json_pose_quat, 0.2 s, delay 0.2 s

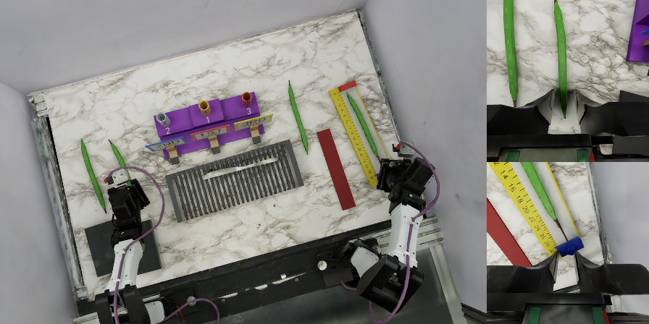R 215 -483 47, 48 -20 -86, -31 -95 4, 34. L 383 309 19, 71 8 -70, 12 -99 1, 41. Camera 236 -21 1342, 11 -3 -99, -27 -96 0
{"right": {"position": [0.215, -0.483, 0.047], "rotation": [0.062, 0.952, -0.148, 0.261], "gripper": 0.034}, "left": {"position": [0.383, 0.309, 0.019], "rotation": [0.020, -0.920, -0.059, -0.386], "gripper": 0.041}}

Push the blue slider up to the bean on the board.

{"right": {"position": [0.216, -0.489, 0.049], "rotation": [0.076, 0.950, -0.144, 0.265], "gripper": 0.006}, "left": {"position": [0.384, 0.309, 0.019], "gripper": 0.042}}
